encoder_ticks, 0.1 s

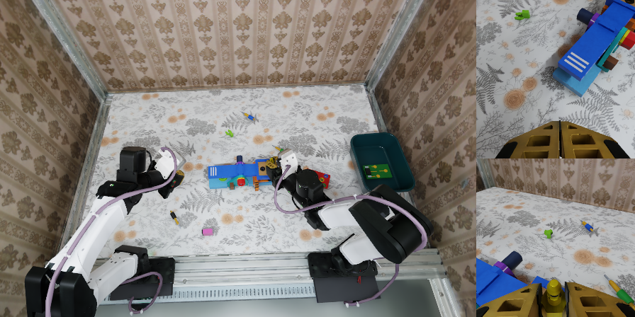R joints 32 84 12 59 3 1, 306 -111 129, 84 50 -21, 51 -86 -1, 18. L joints -13 58 37 -26 27 28, 261 179 150, 50 -56 -67, -75 -67 0, 0. Camera -138 -9 939, 49 1 -87, -3 -100 -2
2407,3002,2190,2723,2081,2064,18,1900,2710,2464,1747,2360,2367,0

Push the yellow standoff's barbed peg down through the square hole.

2408,3034,2185,2823,2080,2050,4,1900,2710,2464,1747,2360,2367,0
